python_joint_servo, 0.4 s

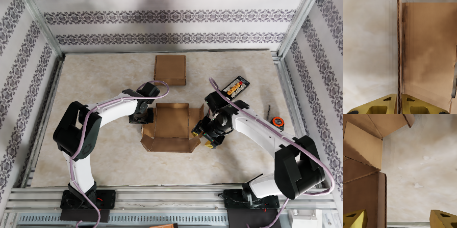R joints 27 81 53 -51 -21 61, 208 -124 102, 0 41 -91, -53 -78 -35, 49. L joints -31 108 71 -42 -9 -32, 328 117 41, 25 5 -97, -2 -100 -6, 1. Camera -179 -23 966, 50 1 -87, 0 -100 -2
right.servo_j([0.474, 1.407, 0.925, -0.882, -0.373, 1.071])
right.gripper.move(0.049)
left.servo_j([-0.545, 1.891, 1.238, -0.735, -0.162, -0.550])
left.gripper.move(0.001)

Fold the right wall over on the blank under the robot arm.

right.servo_j([0.555, 1.434, 0.975, -0.843, -0.356, 1.136])
right.gripper.move(0.050)
left.gripper.move(0.000)
